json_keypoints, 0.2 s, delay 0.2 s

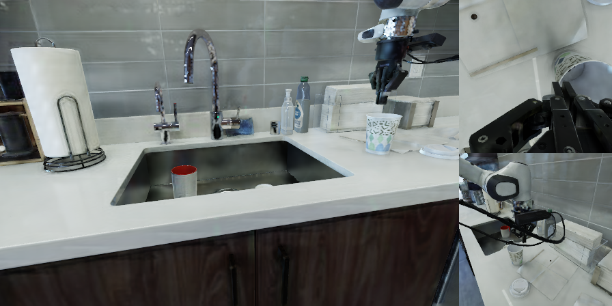R 526 -199 151, -1 4 -100, -90 43 2, 8. Camera 123 531 231, 85 -43 -32, -46 -89 -4
{"arm": {"points": [526.3, -203.6, 270.6, 538.2, -204.4, 150.4, 513.3, -192.6, 151.0]}}

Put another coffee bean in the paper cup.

{"arm": {"points": [493.2, -162.1, 230.1, 501.3, -167.0, 110.0, 483.8, -157.3, 110.1]}}
